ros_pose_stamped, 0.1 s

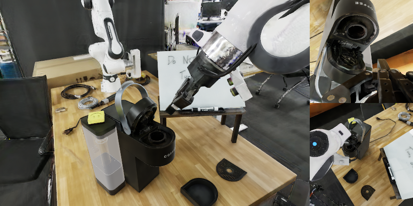R 497 56 402, 48 34 -81, -52 85 5, 0. Camera 217 403 669, 61 -63 -48, -73 -68 -4
pose: {position: {x: 0.4967, y: 0.0558, z: 0.4016}, orientation: {x: -0.248, y: 0.918, z: 0.107, w: 0.290}}
gripper: {position: 0.0003}

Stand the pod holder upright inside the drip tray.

pose: {position: {x: 0.5103, y: 0.0452, z: 0.3695}, orientation: {x: -0.212, y: 0.952, z: 0.056, w: 0.213}}
gripper: {position: 0.0001}
